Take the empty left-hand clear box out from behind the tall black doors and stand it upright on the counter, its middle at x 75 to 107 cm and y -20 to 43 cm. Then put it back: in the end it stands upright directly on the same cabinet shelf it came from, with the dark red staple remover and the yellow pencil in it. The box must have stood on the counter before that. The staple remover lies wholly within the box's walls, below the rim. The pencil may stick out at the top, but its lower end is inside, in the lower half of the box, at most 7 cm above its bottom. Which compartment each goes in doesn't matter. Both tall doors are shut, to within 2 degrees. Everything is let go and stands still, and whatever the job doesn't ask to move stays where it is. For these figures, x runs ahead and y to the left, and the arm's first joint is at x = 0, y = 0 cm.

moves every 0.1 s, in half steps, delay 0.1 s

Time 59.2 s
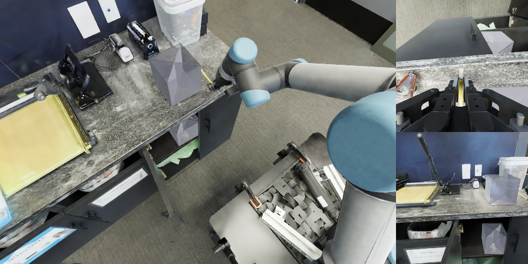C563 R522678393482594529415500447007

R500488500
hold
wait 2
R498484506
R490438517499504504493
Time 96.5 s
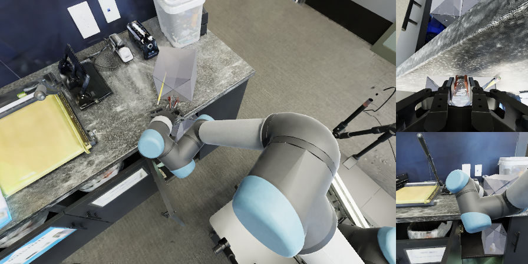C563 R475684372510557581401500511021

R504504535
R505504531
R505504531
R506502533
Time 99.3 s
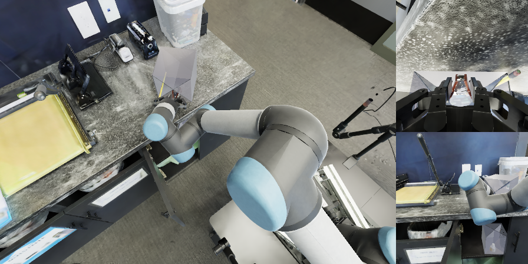C563 R477686387510557581401500512029

hold
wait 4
R500494490500500503500
R498488479499498504500
R499484470
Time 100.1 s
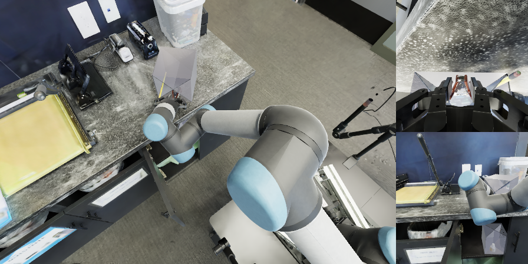C563 R477686386510558581401500512029

R498482469498498503500
R498482469499500504500
R496482470
R501478478494498515500
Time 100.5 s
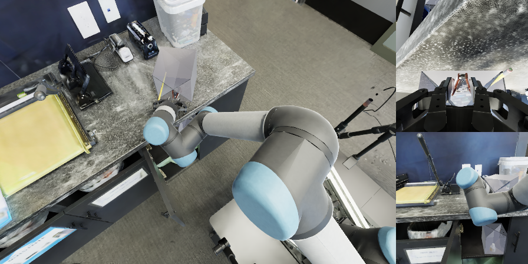C563 R477684381508559581401498511029

R506472487490494525500
R511472495489494529500
R511472498490494527500
R513470499489494529500
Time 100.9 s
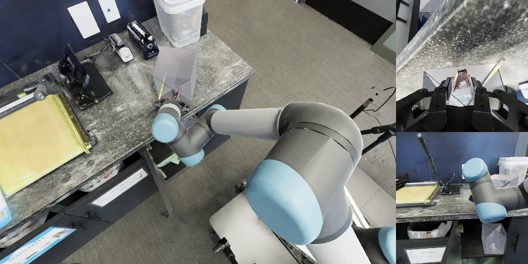C563 R478680379497563577402485509029

R511472498490494527500
R511472498490496527500
R514470498490496527500
R514470498490496527500
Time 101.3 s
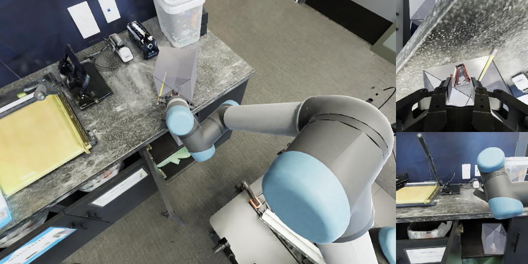C563 R479675378484567573405469507029

R514472498490494527500
R513472499489494529500
R513472499490494527500
R513470499490496527500
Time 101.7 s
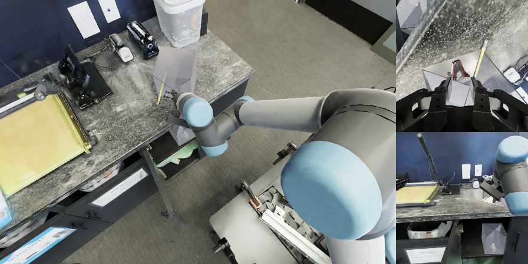C563 R482671378469567567412453506029

R514470498489496529500
R514472498490496527500
R514472498490494527495
R514470498489494529495
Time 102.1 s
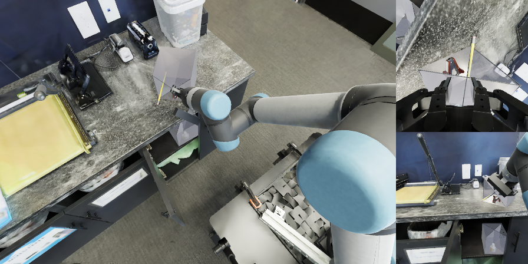C563 R484666377456565562421439507029

R514472498490494527495
R508482499496498517500
R503494500
hold
